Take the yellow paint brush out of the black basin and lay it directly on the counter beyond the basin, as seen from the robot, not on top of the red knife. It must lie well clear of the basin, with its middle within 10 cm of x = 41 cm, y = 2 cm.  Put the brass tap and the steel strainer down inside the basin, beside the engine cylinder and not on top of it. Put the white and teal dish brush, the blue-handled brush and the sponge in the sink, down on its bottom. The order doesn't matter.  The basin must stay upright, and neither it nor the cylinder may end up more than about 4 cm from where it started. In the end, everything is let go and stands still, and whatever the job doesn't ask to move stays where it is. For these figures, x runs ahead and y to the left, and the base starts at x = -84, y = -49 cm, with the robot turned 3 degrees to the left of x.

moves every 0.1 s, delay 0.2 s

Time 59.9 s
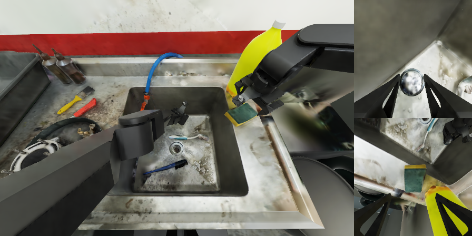C560 R568594320511599507453499588096e623516286 L514677359546573550574499433052e469580294

L502497500
L502497500
L503497499e499499499
L494501500
L491502500501503504490
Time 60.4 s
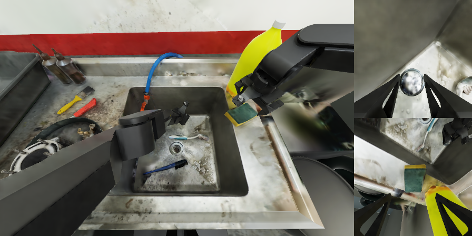C560 R568594320511599507453498588096e623516286 L516676359547572551576496435052e469580294

L493499503
L495498503
L498499501
hold
hold
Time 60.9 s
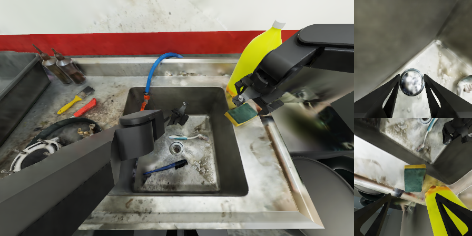C560 R568594320511599508453498588096e623516286 L514677358546573550574499433052e469580294

L504497500
L504497500
L504497500
L525481487499501494490
L545464474498501489490
L543447473498494488490e433511491
